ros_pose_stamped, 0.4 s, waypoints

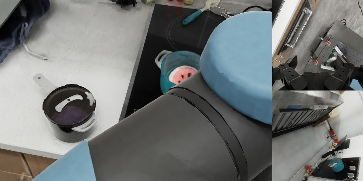R 327 0 317, 1 -1 -100, -66 -75 0, 85. Camera 148 -3 777, 54 29 -79, 48 -88 0
pose: {position: {x: 0.3269, y: -0.0004, z: 0.3170}, orientation: {x: 0.936, y: -0.353, z: 0.007, w: 0.003}}
gripper: {position: 0.0849}

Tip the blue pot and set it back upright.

pose: {position: {x: 0.3532, y: 0.0099, z: 0.3076}, orientation: {x: 0.925, y: -0.381, z: 0.000, w: -0.005}}
